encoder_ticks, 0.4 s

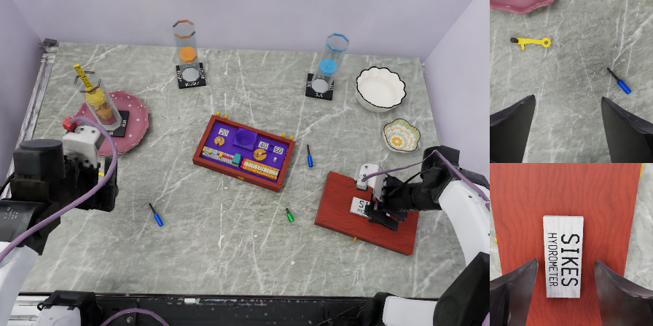R joints -18 86 52 -54 -30 -91, 252 -329 58, 19 47 -86, 95 -30 4, 58. L joints -2 56 49 -44 5 6, 252 283 157, 63 -11 -77, -18 -98 0, 69. Camera 11 12 851, 40 -4 -92, 1 -100 5
1849,3026,2642,1429,1709,1016,58,2027,2689,2606,1553,2108,2120,69

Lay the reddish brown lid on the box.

1858,3027,2621,1452,1715,1027,57,2026,2685,2609,1550,2108,2119,70
